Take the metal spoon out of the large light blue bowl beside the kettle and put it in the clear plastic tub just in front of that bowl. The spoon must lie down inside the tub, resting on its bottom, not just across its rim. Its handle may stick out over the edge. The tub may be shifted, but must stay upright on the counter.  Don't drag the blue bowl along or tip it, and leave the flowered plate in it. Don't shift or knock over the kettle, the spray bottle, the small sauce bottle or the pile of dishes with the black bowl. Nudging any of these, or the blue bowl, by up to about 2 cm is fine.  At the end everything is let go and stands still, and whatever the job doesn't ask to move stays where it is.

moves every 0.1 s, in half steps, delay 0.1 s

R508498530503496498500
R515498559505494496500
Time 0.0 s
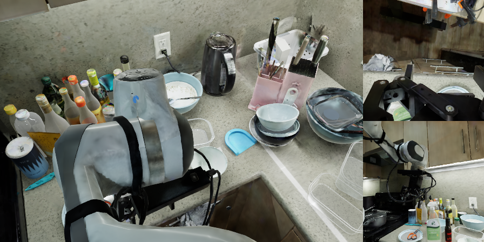C550 R483654305499597475415486450088e519561212

R516496561505492496500
R521494580506490495490
R525494595506488495490
R530492608508488494492
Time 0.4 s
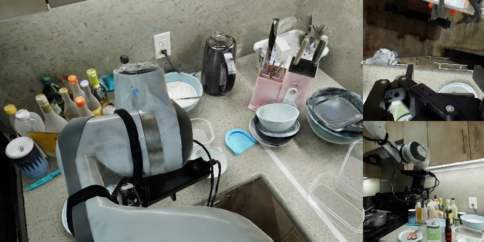C550 R484654312501597478416489447082e518560216

R524494590506490495500
R525494592506490495494
R527492598508488494494
R530490608510486493500
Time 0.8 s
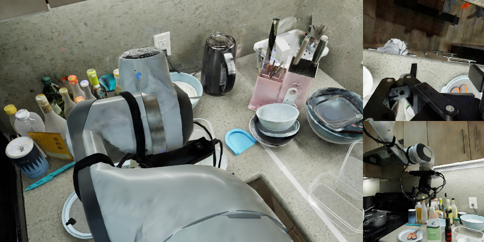C550 R487653323504598481418492443074e515559224

R525490589506490495500
R525492592506490495495
R527492598508488494495
R531492610510486493500
